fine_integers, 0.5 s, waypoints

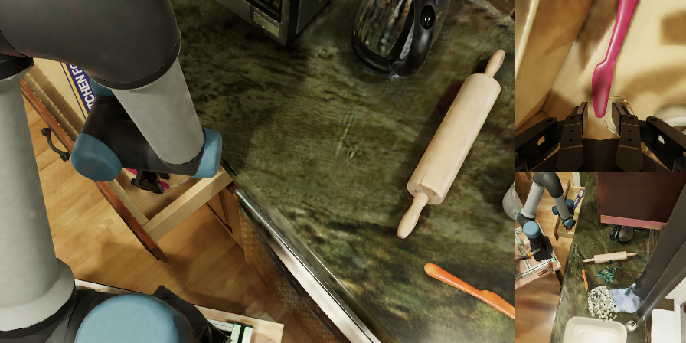R 230 246 -142, -16 -24 -96, 91 34 -23, 31. Camera 82 -119 798, 28 21 -94, 60 -80 0
22964,24583,-14223,17371,25717,-4520,3084

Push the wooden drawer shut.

23043,24649,-12928,17370,25708,-4473,3100
